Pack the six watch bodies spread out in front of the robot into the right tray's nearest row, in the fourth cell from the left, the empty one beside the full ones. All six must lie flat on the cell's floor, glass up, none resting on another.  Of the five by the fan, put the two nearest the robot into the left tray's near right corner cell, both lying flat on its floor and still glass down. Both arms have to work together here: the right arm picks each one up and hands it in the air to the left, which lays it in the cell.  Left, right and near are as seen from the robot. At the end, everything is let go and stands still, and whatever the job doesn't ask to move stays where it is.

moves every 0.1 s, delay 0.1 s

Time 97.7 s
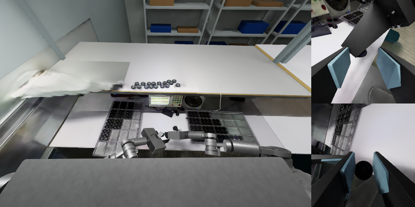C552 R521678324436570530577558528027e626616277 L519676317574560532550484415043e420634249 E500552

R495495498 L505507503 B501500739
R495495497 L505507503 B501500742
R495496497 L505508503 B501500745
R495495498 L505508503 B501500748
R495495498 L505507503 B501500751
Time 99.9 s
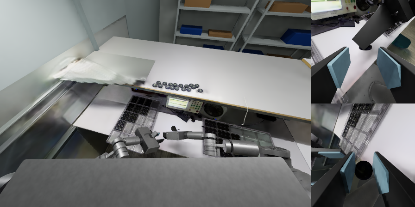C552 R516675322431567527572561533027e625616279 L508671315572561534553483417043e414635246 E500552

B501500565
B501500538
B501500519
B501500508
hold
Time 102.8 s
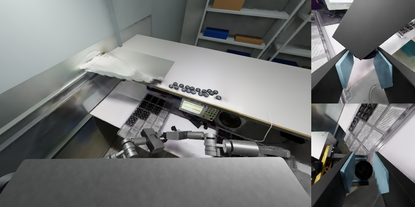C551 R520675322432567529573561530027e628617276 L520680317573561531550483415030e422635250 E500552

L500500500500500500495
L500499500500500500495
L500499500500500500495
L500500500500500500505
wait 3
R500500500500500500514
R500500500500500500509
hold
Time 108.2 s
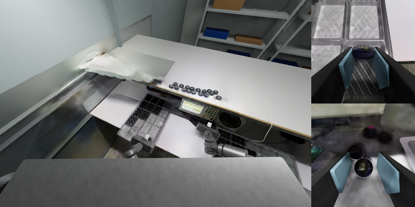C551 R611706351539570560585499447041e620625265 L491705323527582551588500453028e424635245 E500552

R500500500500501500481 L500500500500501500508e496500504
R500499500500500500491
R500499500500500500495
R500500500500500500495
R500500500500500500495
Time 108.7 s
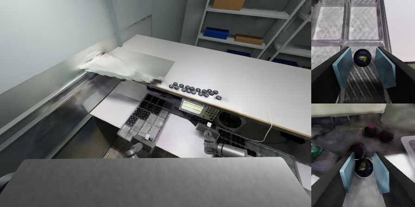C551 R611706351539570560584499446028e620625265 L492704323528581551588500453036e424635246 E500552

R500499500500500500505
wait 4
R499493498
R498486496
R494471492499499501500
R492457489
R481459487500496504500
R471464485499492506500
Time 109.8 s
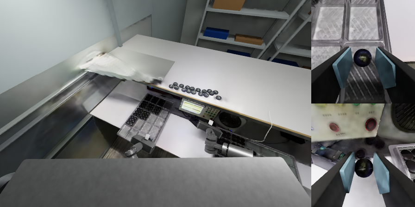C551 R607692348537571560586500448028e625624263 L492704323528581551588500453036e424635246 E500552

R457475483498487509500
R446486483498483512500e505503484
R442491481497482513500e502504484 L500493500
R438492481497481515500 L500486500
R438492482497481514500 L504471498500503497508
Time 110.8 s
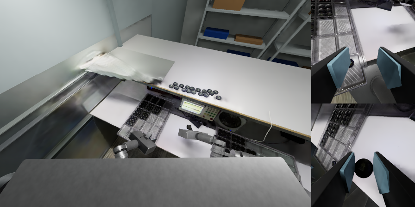C551 R546679328460577550590542508028e629624259 L500680317555572542569488429044e412636248 E500552

R443492484498483513500 L521477489503516490500
R450492485498484511500 L520491497502511494500
R466495490499489507500 L522505503501506497500
R480496496499494504500 L521513509e529500494
R491498498499497502500 L518512507e530501488
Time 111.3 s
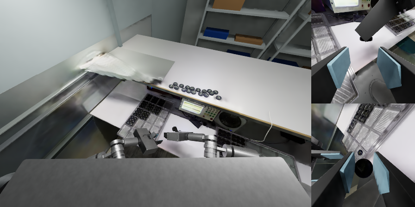C551 R521675320434568532575560528028e625623267 L511674314573562530549484414044e407635254 E500552

L514509504
L507505502
L502501500
hold
hold
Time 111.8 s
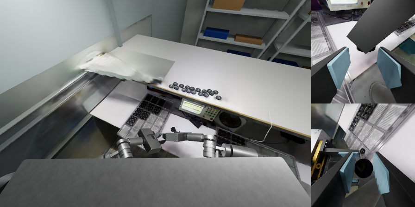C551 R519675319433567530574561529028e625623268 L516678315573562530549484414044e415635252 E500552

hold
L505502501
L509504501
L508504501
L506503502
L503501501500500500479
L501500500500500500479e504500496
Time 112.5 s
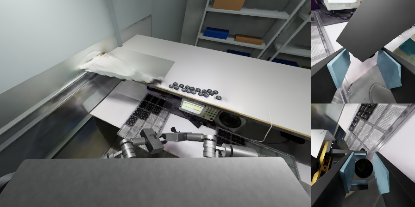C551 R519675319433567530574561529028e625623268 L519680316573562530549483414038e418635253 E500552

L500500500500500500490
L500499500500500500494
L500499500500500500494
L500500500500500500494
L500500500500500500505
hold
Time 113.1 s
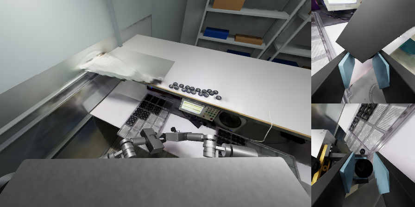C551 R519675320433567531574561529028e625623268 L520679316573561530549484414028e419635252 E500552

hold
hold
R500500500500500500514
R500500500500500500508
hold
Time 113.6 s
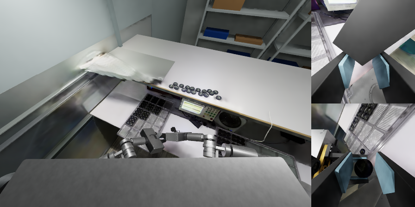C551 R519675320433567531574561529037e625623268 L520679316573561530549484414028e419635252 E500552

hold
hold
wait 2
R503495502500500500505
R505491504500500500505
R511485504
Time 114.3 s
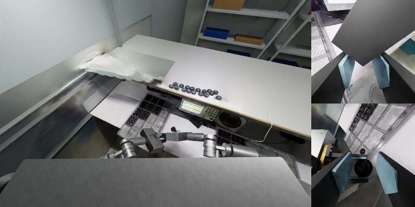C551 R520674320432567530574561529040e626622268 L520679316573561530549484414028e419635252 E500552

R516480502
R524474497 L492502499499497502500
R529470491 L484505499499493504500
R529472490 L466512496497484508500
R528474491 L450518494496477513500
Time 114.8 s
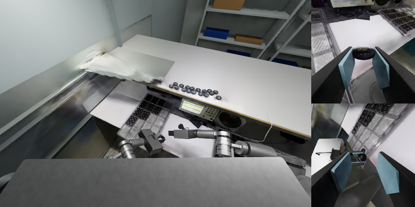C551 R531661318432567530573561529041e636616269 L514681316567565535557486419028e420635246 E500552

R520481493 L445520492495475515500
R512488496e509497492 L443520491494474515500
R505495498e502501493 L457520493496480510500e500498483
L472519495498487507500e489502499
L485518498499495505500
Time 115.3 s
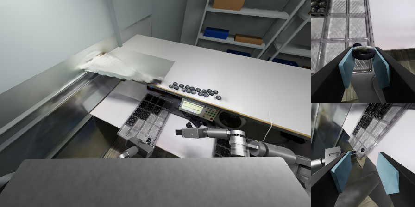C551 R538654317433567531574561529041e644613266 L488691313532580550587497450028e427635227 E500552

L497518499
L500510500e492502507
L499502500e492502506
hold
hold
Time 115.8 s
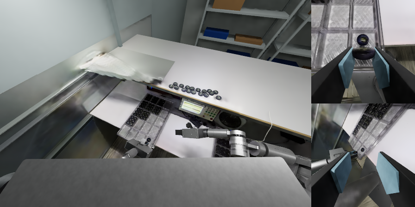C551 R538654317433567531574561529041e644613266 L486697312528582550588499453028e424635229 E500552

hold
L501508501
L501515502
L500516501
L500514501e491502510
L500509500e489502511
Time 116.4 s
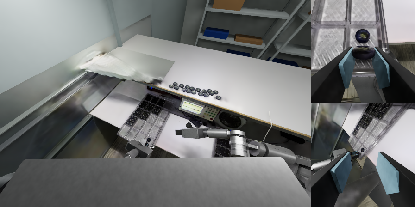C551 R538654317433567531574561529041e644613266 L486703313528582550588499453028e423636230 E500552

L499504501
L500501501501500500514
L500500500501500500508
hold
hold
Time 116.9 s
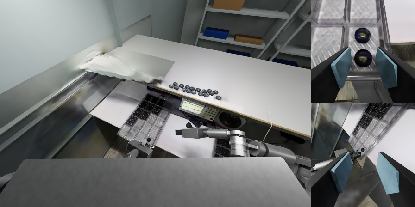C551 R538654317433567531574561529041e644613266 L487704313528581551588500453038e421636233 E500552

hold
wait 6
L500491500
L500482500
L500467501
L500456500
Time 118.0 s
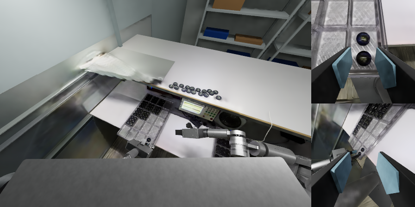C551 R538654317433567531574561529041e644613266 L486699313528581551588500453037e421636232 E500552

L502465500
L502476500
L500488500
L501497500
hold
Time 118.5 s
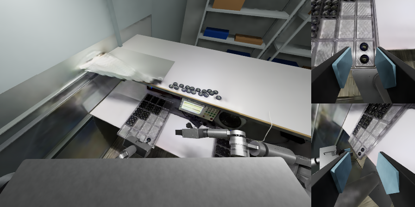C551 R538654317433567531574561529041e644613266 L486686314527581552588500453037e422636232 E500552

hold
hold
hold
hold
hold
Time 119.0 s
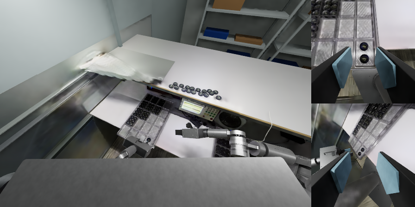C551 R538654317433567531574561529041e644613266 L486686313527581551588500453037e422636232 E500552

hold
hold
hold
hold
hold
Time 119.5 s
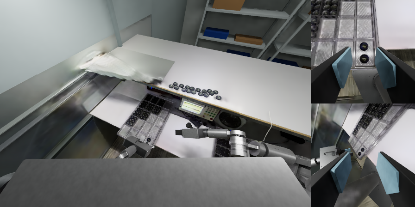C551 R538654316433567531574561529041e644613266 L486686313527581551588500453037e422636232 E500552

hold
hold
hold
hold
hold
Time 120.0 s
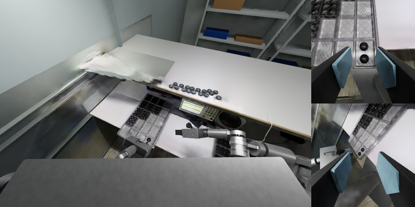C551 R538654316433567531574561529041e644613266 L486686313527581551588500453037e422636232 E500552

done
